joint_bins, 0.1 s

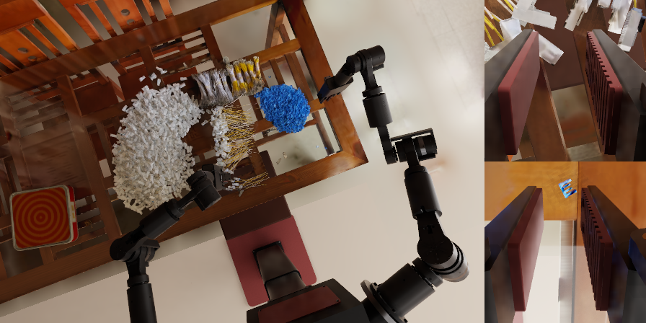R joints -43 59 101 -52 30 106 -1, 644 -428 50, -1 0 -100, 2 -100 0, 20. L joints 17 75 -37 -74 -72 88 30, 470 85 66, -1 -19 -98, -97 23 -3, 25. Camera 376 44 1375, 10 -4 -99, -34 -94 0

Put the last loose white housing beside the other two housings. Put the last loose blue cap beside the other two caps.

127 129 128 129 128 126 128 64 130 123 125 129 125 135 159 79
